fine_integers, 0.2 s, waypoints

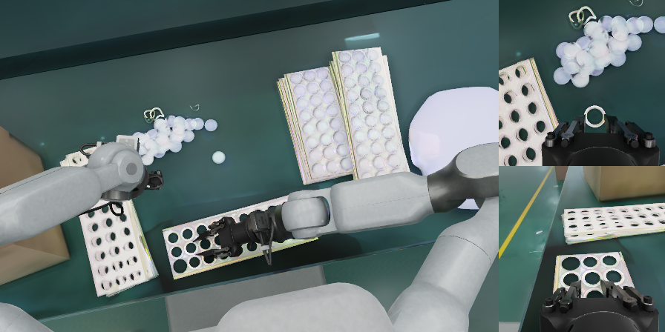R 264 94 11, -2 79 -61, 100 3 1, 31. L 436 175 48, 18 -5 -98, -25 -97 0, 30. Camera 116 -1 1208, 26 -5 -96, -19 -98 0
26406,9351,1106,-16455,-16957,-8204,3148,43601,17472,4761,30763,-3871,2961,3049

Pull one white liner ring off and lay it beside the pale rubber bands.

26419,9078,717,-16577,-16996,-8083,3134,47381,18494,4877,30842,-3479,3375,1990
